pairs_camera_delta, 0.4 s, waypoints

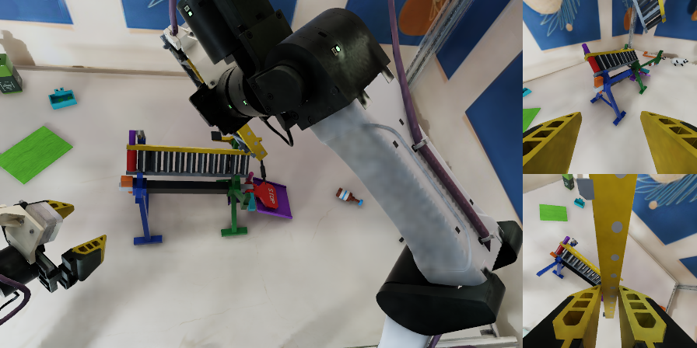R -55 -108 487, -34 -14 93, 72 -67 17, 19. L -281 82 544, 54 -44 72, 78 57 -24, 74. Camera 699, 12 -53 -84

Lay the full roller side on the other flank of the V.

R: position x=-23 y=+36 z=+39 rotation rx=+6.1 ry=+13.5 rz=-19.2 grip=-19 | L: position x=+5 y=+7 z=+2 rotation rx=-0.8 ry=+1.2 rz=+2.1 grip=+1
